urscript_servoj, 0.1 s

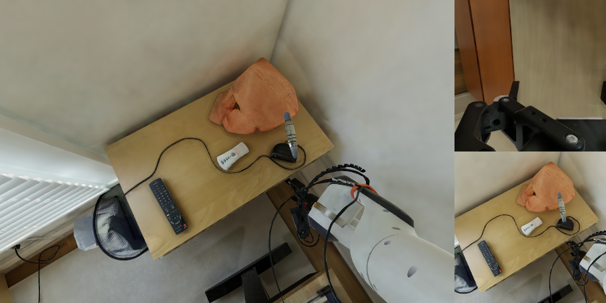R joints -44 42 1 -122 111 150 -62, 431 -340 -97, 61 6 -79, 80 1 61, 88. Camera 490 -70 750, 24 -13 -96, -47 -88 0
servoj([-0.7757, 0.7299, 0.0191, -2.1374, 1.9345, 2.6236, -1.0792])
rq_move(1)

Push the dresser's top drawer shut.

servoj([-0.7537, 0.7736, 0.0279, -2.0699, 2.0016, 2.6196, -1.1360])
rq_move(0)
